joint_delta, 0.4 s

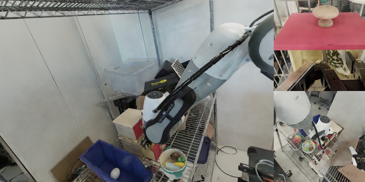R joints -9 54 5 -90 -2 163 -8, 771 -50 59, 33 2 -94, -7 100 0, 37. Camera 349 346 615, 66 -66 -36, -75 -61 -25

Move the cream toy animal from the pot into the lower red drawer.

R493424505429504496499499
